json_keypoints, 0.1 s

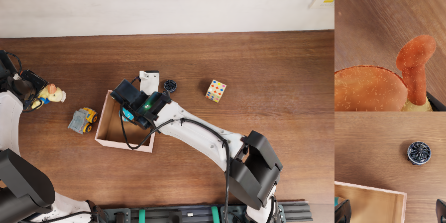R 377 66 135, 64 -5 -77, -3 -100 4, 79. L 411 453 156, 49 29 -82, 76 -60 24, 56. Camera 67 27 788, 37 -1 -93, -4 -100 0
{"right": {"points": [300.2, 71.8, 227.6, 378.3, 115.2, 133.5, 375.4, 16.7, 137.4]}, "left": {"points": [352.4, 418.6, 254.6, 439.9, 430.3, 165.0, 382.0, 475.8, 146.6]}}

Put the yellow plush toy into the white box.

{"right": {"points": [314.7, 5.9, 251.1, 401.4, 38.5, 160.0, 381.1, -58.9, 160.2]}, "left": {"points": [326.9, 358.5, 277.8, 416.1, 346.4, 190.8, 378.5, 403.8, 173.2]}}
